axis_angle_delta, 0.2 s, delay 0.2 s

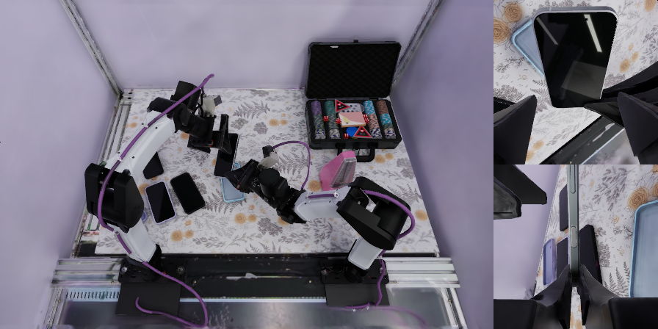R 272 72 137, 72 66 -22, 23 -53 -82, 8. L 334 108 188, 22 -54 -81, -32 -83 46, 86. Camera -171 6 965, 50 1 -87, 1 -100 -1

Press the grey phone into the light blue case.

right position: 0.0 0.0 0.0; gripper: 0.0
left position: 0.3 -0.7 -1.1; rotation: 0.95 -0.09 -0.29 0.7; gripper: 8.5
